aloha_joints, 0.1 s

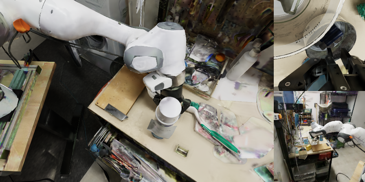R joints 20 54 -32 -64 1 123 110, 810 -72 40, 17 -40 -90, 92 -26 28, 22. Camera 687 -285 651, -3 45 -89, 100 6 0
[0.355, 0.940, -0.554, -1.120, 0.021, 2.154, 1.920, 0.25]

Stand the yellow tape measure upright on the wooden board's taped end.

[0.359, 0.932, -0.557, -1.130, 0.021, 2.155, 1.920, 0.26]
